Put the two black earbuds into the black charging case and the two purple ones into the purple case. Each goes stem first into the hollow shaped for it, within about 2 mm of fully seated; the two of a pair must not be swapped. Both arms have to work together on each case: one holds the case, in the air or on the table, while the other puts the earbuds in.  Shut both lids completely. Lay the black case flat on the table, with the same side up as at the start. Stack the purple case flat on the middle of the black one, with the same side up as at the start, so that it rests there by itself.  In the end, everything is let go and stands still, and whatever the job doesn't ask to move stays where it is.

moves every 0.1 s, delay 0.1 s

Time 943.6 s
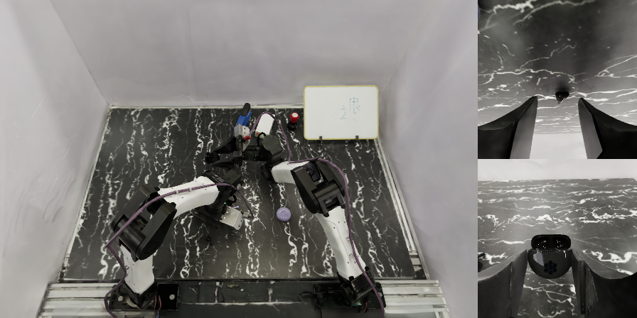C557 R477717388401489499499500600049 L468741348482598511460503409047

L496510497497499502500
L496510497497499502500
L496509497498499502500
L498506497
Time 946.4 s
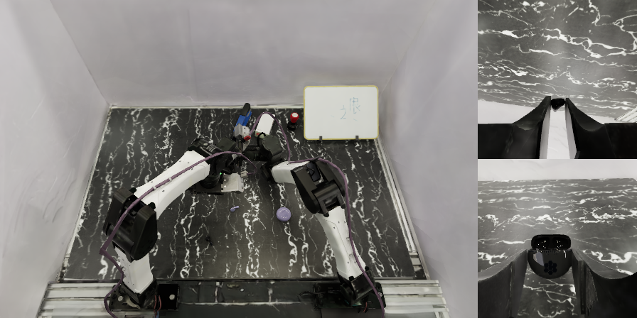C557 R477717388401489499499500600049 L465713353484598513506514401015

L495457504505480494500
L493460501504479494500
L493456503507477492500
L494455505510477490500
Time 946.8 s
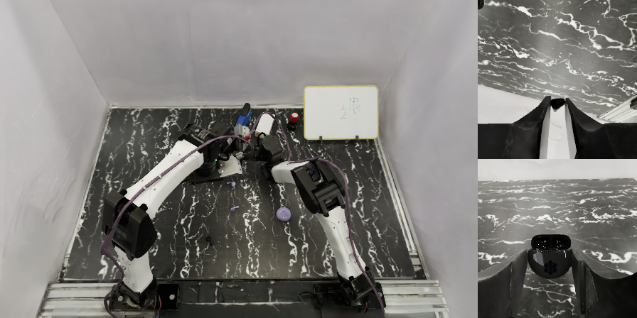C557 R477717388401489499499500600049 L464701356487598517525520405015

L494459504511478488500
L494460504513478487500
L496458505515479485500
L496455506518480484500
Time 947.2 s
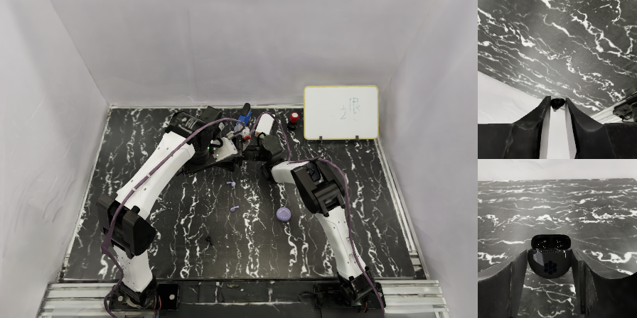C557 R477717388401489499499500600049 L462692359490597523545525414015

L497454506521482482500
L498456507522483481500
L500460509524485480500
L501466510525487480500
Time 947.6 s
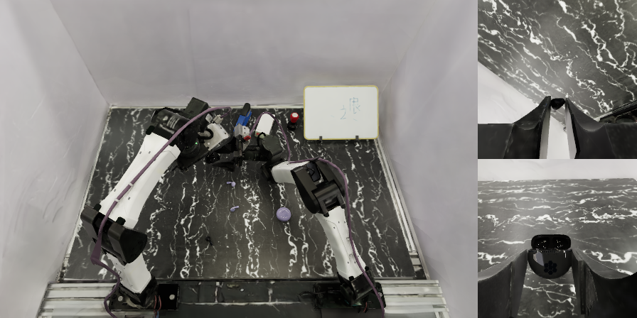C557 R477717388401489499499500600049 L459682360496593537562531428015

L501468512522486480500
L502464517520484480500
L502457522517480480500
L502454523513478480500
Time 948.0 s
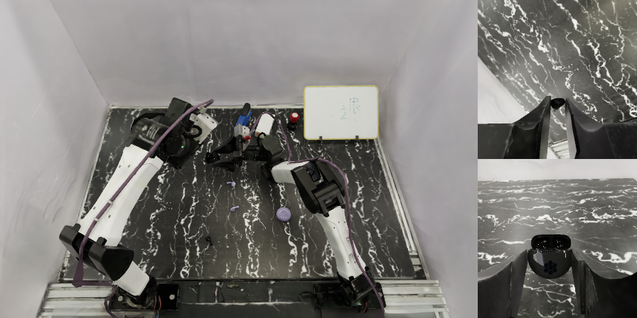C557 R477717388401489499499500600049 L457676361502586551575532443015

L501452523511476480500
L498460520507476481500
L496470514505477481500
L496475511506478481500
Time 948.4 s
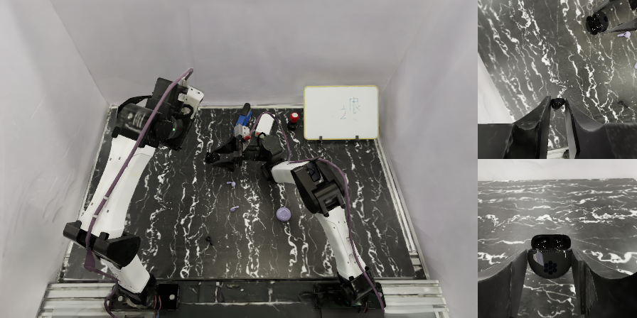C557 R477717388401489499499500600049 L457663368503579561590524464015

L497478508510481480500
L499477509515483480500
L500477510520485479500
L501471512525487478500
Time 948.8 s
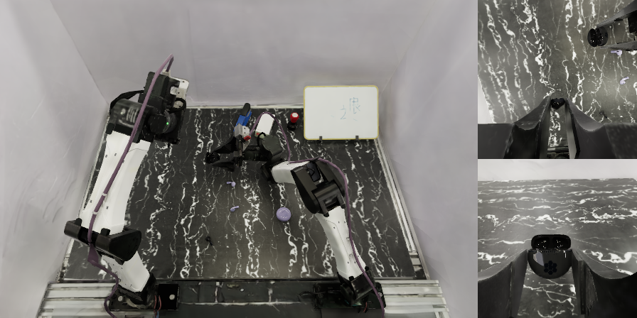C557 R477717388401489499499500600049 L454663370501578562598512483015

L501466517526486477500
L502464523525484476500
L504470528519483476500
L503479528513481476500
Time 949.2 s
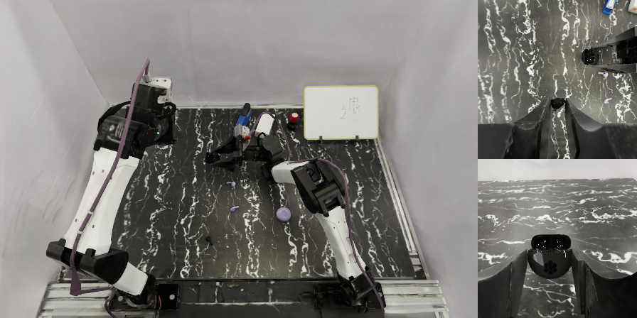C557 R477717388401489499499500600049 L452660371502568574600498499015

L502486526508481476500
L502493526505480477500
L503497524498482481500
L504496521492484485500
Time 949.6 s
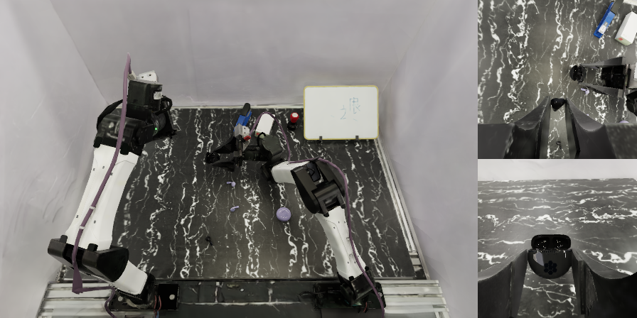C557 R477717388401489499499500600049 L452661376500566575597481518015

L504498519490484486500
L502506513487483487500
L501519506489481485500
L501522505492479483500
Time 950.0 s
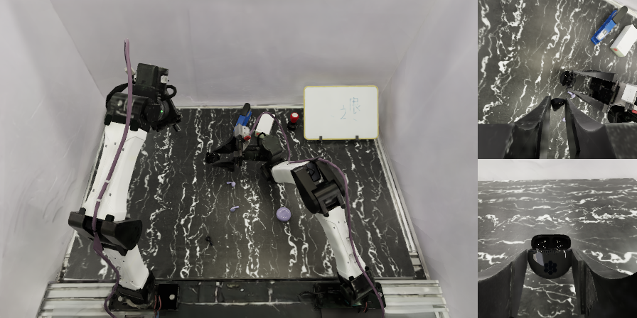C557 R477717388401489499499500600049 L453663384496575567590474535015

L503526506497478481500
L505526511501477480500
L509525515506477479500
L512517520511477479500
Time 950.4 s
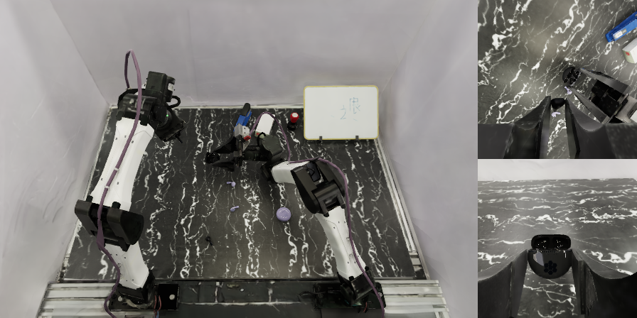C557 R477717388401489499499500600049 L452680384492585553577471557015

L511500520513483483500
L512490520507486487500
L512486518500489491500
L511492515491490494500
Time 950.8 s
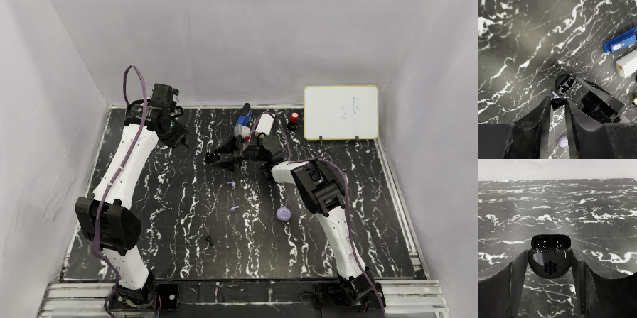C557 R477717388401489499499500600049 L454687386493585552562463569015

L510505508483492497500
L511522500485489495500
L512528493491487493500
L512527490497486491500
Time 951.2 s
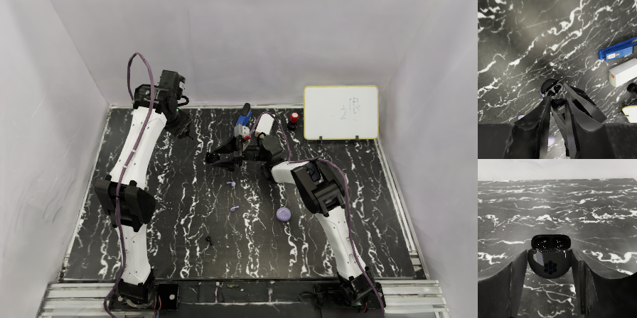C557 R477717388401489499499500600049 L456691392490591540553471579015

L512508497503489492500
L515492508511491491500
L515485512514492491500
L514490509512493492500
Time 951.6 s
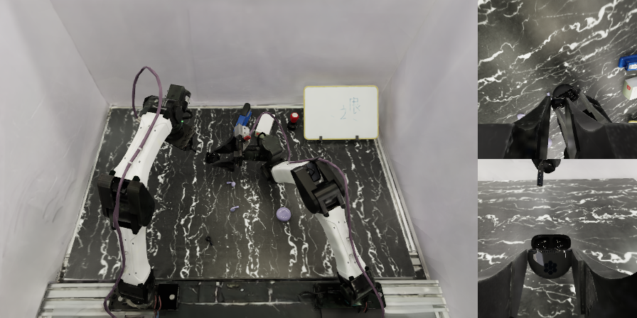C557 R477717388401489499499500600049 L457702388489594532543476587015

L514491509511494492500
L513490510510495493500
L513489508510495493500
L512487507510496493500
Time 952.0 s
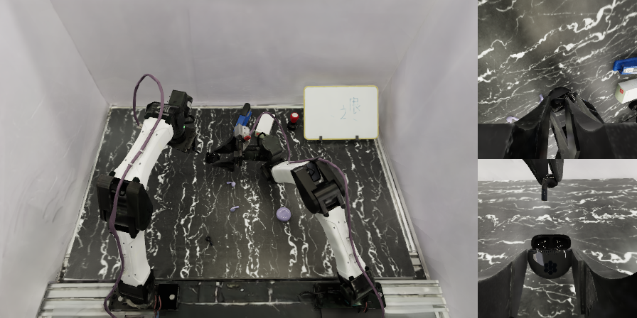C557 R477717388401489499499500600049 L459706389490594534536472589015

L512487506509496494500
L511486507509497494500
L510484507509498495500
L509483506508499496500
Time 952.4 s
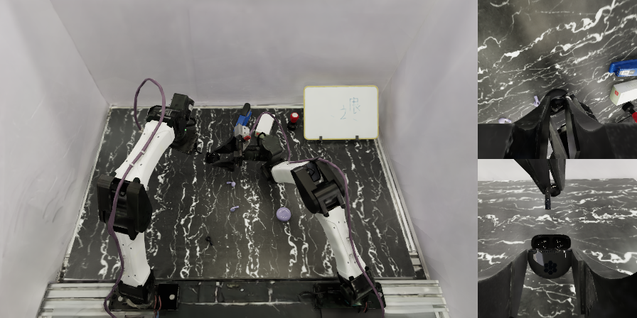C557 R477717388401489499499500600049 L460708390491593535531469590015

L508481505508500496500
L508479505507500496500
L507479504507501496500
L507480503507501497500
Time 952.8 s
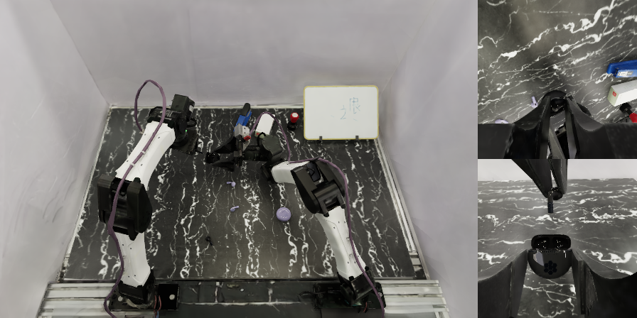C557 R477717388401489499499500600049 L460709390491593536530468590015

L507481503506501497500
L505486502505501498500
L503495502
L500501502
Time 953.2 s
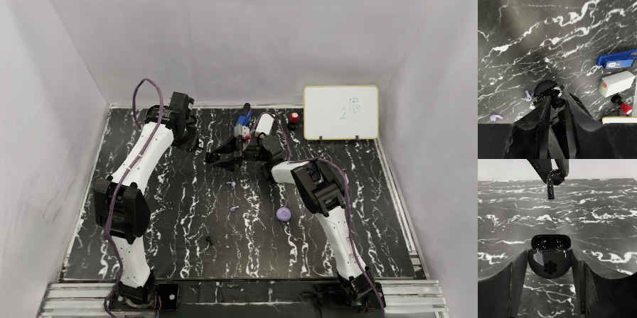C557 R477717388401489499499500600049 L462703390494591542530462587015

L500503501
L499504501
L499504500
L499504500
L500504500
L499504500
L499504500
L499504500
L500503500
L500503500
L500503500
L500503500
L500503500
L500502500
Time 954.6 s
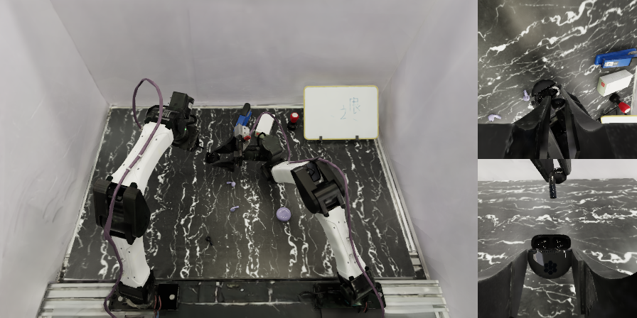C557 R477717388401489499499500600049 L462703391495590542530461587015

hold
hold
L503506500500499499500
L506511500
L507515501
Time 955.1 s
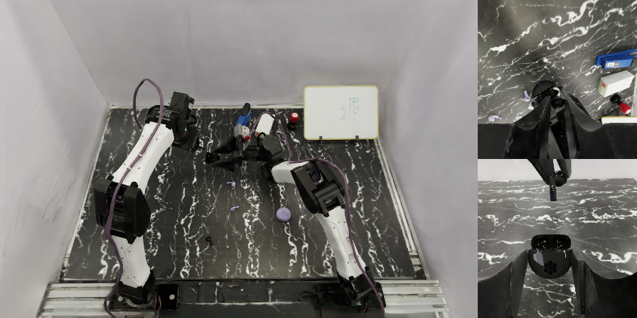C557 R477717388401489499499500600049 L462704391494591542530462587015

L508514501
L507509503
L506507503
L505507502
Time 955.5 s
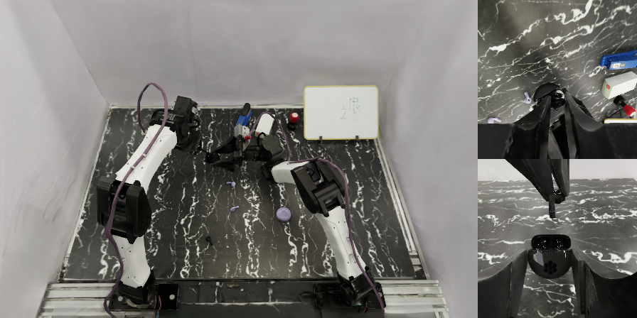C557 R477717388401489499499500600049 L464708391495591541530462588015

L505509501
L505510501501500499500
L505510501
L504506502
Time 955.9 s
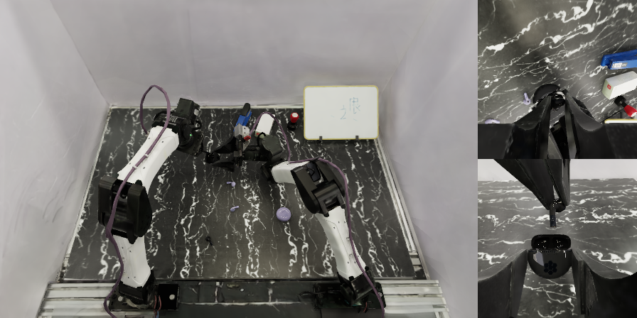C557 R477717388401489499499500600049 L465710391495591541530462588015

L503502502
L503500502
L502500501
L502501501
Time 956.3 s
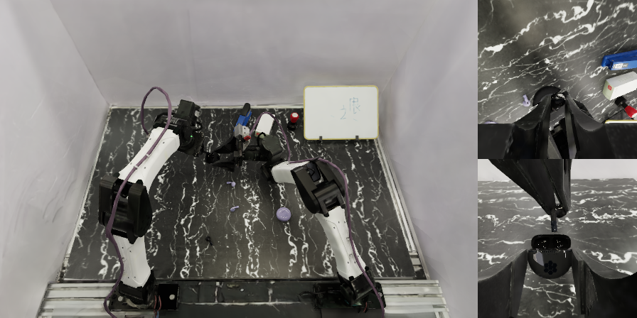C557 R477717388401489499499500600049 L466711391495591542530461587015

hold
hold
hold
hold
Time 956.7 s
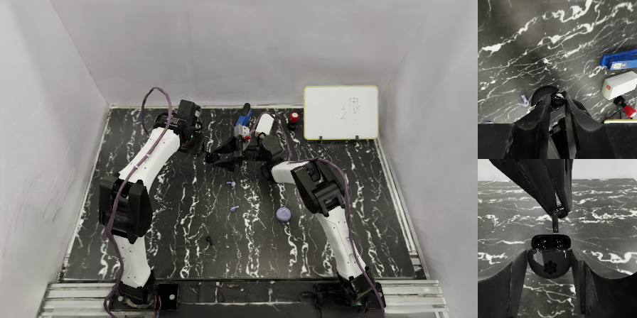C557 R477717388401489499499500600049 L466711391496591542529461587015

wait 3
L502502500498501502500
L504504501496502504500
L506505502497502504500
L506502502498501503500
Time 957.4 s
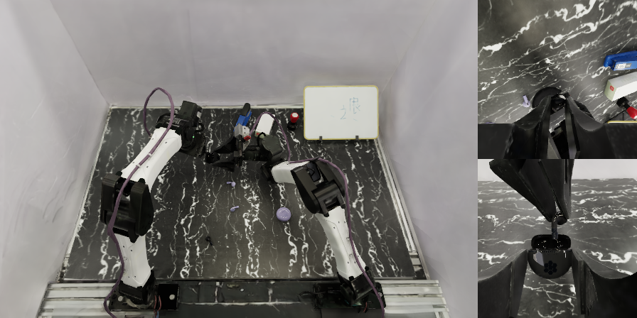C557 R477717388401489499499500600049 L468714391495592540530463588015

L503498501
L501495502
L500496503
L501497503
